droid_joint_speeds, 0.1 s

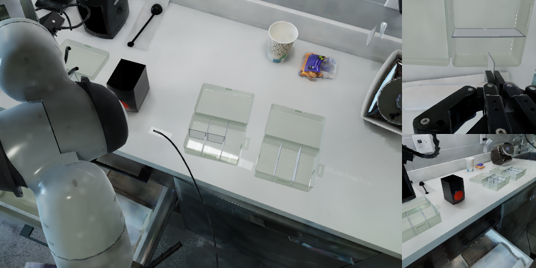R joints 15 32 20 -88 -6 125 -40, 608 394 118, 4 14 -99, -96 28 0, 1. Camera -1 -151 962, 45 4 -89, 9 -100 0

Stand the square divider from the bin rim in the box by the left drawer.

[0.03, 0.00, -0.04, -0.02, -0.05, 0.00, 0.03, 1.00]
